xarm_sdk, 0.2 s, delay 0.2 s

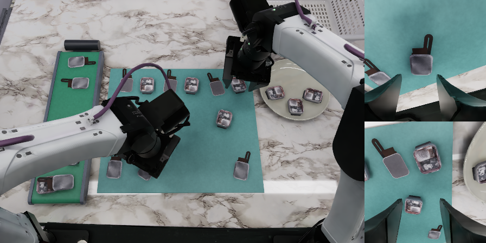R 388 -139 75, 26 3 -96, -9 -99 -5, 54. L 184 84 39, 14 -8 -99, -48 -88 0, 52. Camera 7 3 704, 40 0 -92, 2 -100 1
right.set_servo_cartesian([388.3, -138.7, 75.3, -176.9, -14.9, -6.0])
right.set_gripper_position(521)
left.set_servo_cartesian([184.4, 84.4, 38.8, -179.9, -9.2, -28.7])
left.set_gripper_position(495)

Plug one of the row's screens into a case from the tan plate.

right.set_servo_cartesian([384.3, -203.3, 86.7, -178.4, -20.1, -4.6])
right.set_gripper_position(532)
left.set_servo_cartesian([185.5, 81.1, 24.2, -180.0, -9.3, -28.7])
left.set_gripper_position(498)
